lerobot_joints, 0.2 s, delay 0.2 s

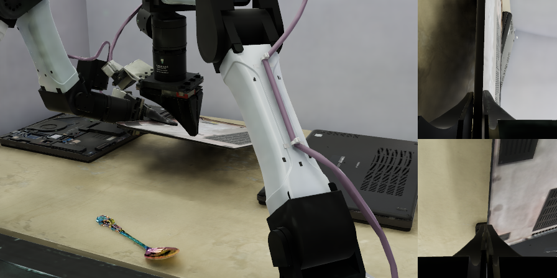R joints 50 134 131 -81 2 -42, 317 16 118, 9 5 -99, 100 1 9, 0. L joints -3 124 57 44 34 -77, 490 157 56, 74 -59 -33, 26 -20 94, 7. Camera -503 -410 418, 85 40 -33, 43 -90 0
{"right_j1.pos": 49.7, "right_j2.pos": 133.9, "right_j3.pos": 130.9, "right_j4.pos": -81.1, "right_j5.pos": 2.2, "right_j6.pos": -41.8, "right_grip.pos": 0, "left_j1.pos": -2.5, "left_j2.pos": 124.1, "left_j3.pos": 57.2, "left_j4.pos": 44.3, "left_j5.pos": 33.7, "left_j6.pos": -77.1, "left_grip.pos": 8}

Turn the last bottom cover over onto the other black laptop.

{"right_j1.pos": 49.7, "right_j2.pos": 133.9, "right_j3.pos": 130.9, "right_j4.pos": -81.1, "right_j5.pos": 2.2, "right_j6.pos": -41.8, "right_grip.pos": 0, "left_j1.pos": -2.5, "left_j2.pos": 124.0, "left_j3.pos": 57.5, "left_j4.pos": 43.7, "left_j5.pos": 32.3, "left_j6.pos": -77.4, "left_grip.pos": 0}
